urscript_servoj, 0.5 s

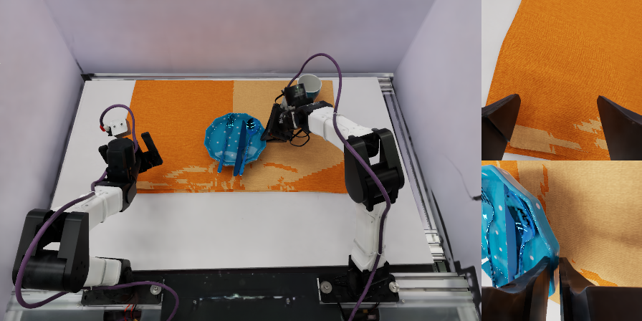R joints 19 118 86 -24 -16 34, 443 -82 74, 42 44 -79, -5 -86 -51, 8. L joints -5 78 28 21 -11 -19, 368 293 96, 87 11 -47, 23 -95 19, 85. Camera -168 11 964, 51 -1 -86, -1 -100 1
servoj([0.3322, 2.0664, 1.5069, -0.4130, -0.2783, 0.5935]) # right
rq_move(232) # right
servoj([-0.0911, 1.3602, 0.4934, 0.3674, -0.1911, -0.3236]) # left
rq_move(0) # left

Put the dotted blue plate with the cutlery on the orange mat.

servoj([0.3019, 2.2937, 1.8201, -0.5794, -0.4386, 0.4876]) # right
rq_move(255) # right
